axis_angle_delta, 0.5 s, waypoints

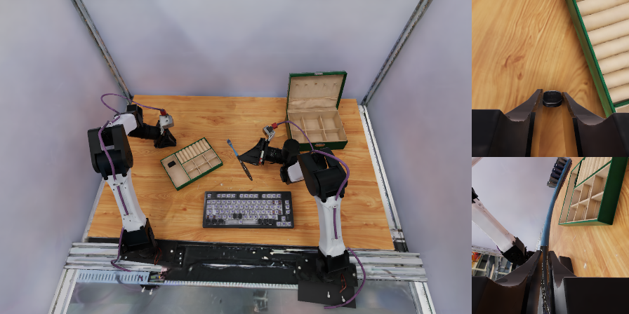R 360 17 98, 13 99 4, 32 -1 -95, 8. L 444 324 29, 31 -77 -57, -93 -38 1, 19. Camera -146 -47 954, 50 9 -86, 13 -99 -3

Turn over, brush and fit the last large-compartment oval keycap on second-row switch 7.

right position: 0.0 0.0 0.0; rotation: 0.05 0.39 -0.92 0.9; gripper: 0.0
left position: 0.3 0.3 -1.0; rotation: -0.85 0.48 0.22 1.3; gripper: 0.0
